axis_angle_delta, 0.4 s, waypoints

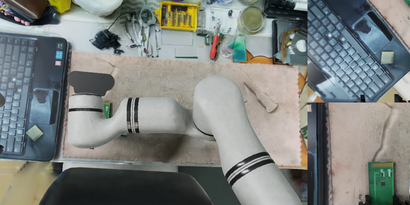R 194 72 18, 0 0 -100, -1 -100 0, 42. L 151 316 110, -12 0 -99, -68 -73 8, 56. Camera 156 11 862, 13 -10 -99, 4 -99 10

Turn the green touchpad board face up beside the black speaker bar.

right position: 0.0 0.0 0.0; rotation: -0.36 -0.67 0.65 0.1; gripper: 5.7
left position: 0.0 -2.7 -0.9; rotation: -0.79 0.58 -0.18 0.2; gripper: 4.6
